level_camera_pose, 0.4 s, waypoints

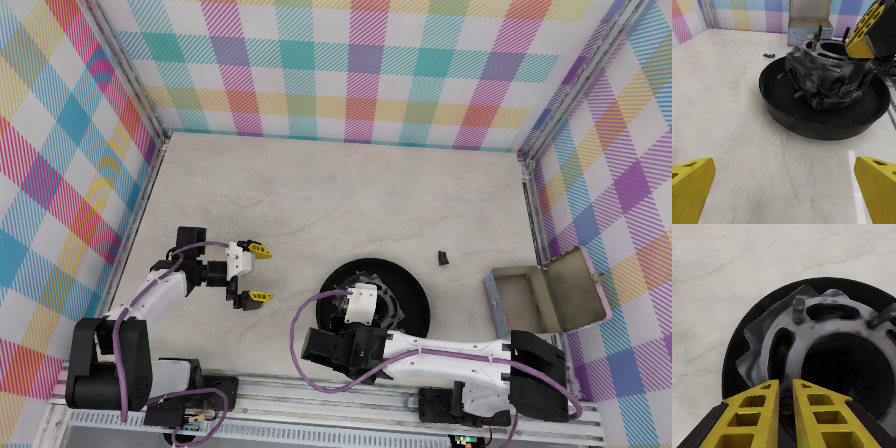R 51 862 258, 1 69 73, 99 7 -8, 8. L -145 868 341, 93 35 11, 12 -1 -99, 93. Camera 1000, 1 88 48, 100 -1 0
R513715314501569573599507492008 L464717335593535511512499401093

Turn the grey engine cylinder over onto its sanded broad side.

R515716314505570572600501492000 L464717335593535511512498401093
